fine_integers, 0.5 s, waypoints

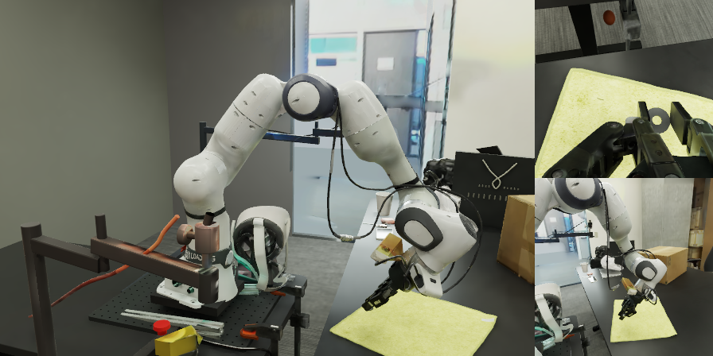R 411 130 42, -64 13 -76, 16 99 3, 24. Camera 530 -941 613, -35 91 -21, 93 36 0
41145,12988,4213,-1788,-24268,-1085,2362

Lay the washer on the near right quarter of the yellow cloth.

43130,10685,1988,-1647,-24055,-635,0
